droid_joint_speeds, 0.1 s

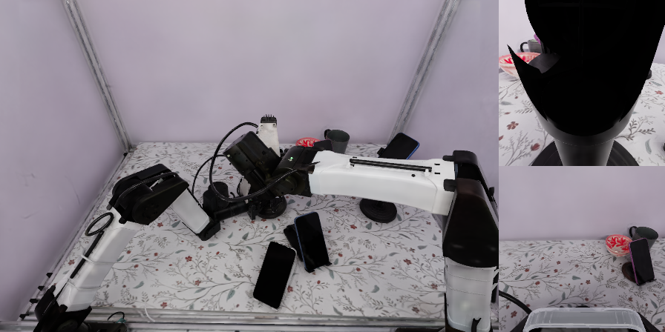R joints 64 113 100 -31 60 39, 346 -28 266, 94 -8 -34, -7 -100 4, 76. L joints -41 146 72 73 23 -1, 404 -39 61, 43 -90 -1, -90 -43 3, 16. Camera -174 4 668, 76 3 -64, 2 -100 -2

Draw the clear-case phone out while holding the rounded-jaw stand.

[0.01, 0.01, 0.00, 0.01, 0.01, 0.01, 0.36, 0.00, -0.01, -0.01, -0.03, -0.03, 0.02, 1.00]
